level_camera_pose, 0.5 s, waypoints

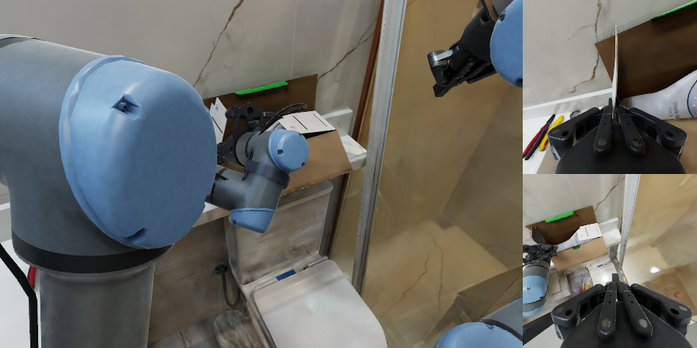R 308 275 526, -7 87 49, 100 3 10, 0. L -118 521 675, -55 50 67, 84 35 43, 6. Camera 708, 0 67 74, 100 0 0
R577569382493587549600503510000 L471630419445550567584535543006

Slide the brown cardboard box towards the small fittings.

L469630419446550567584535542000
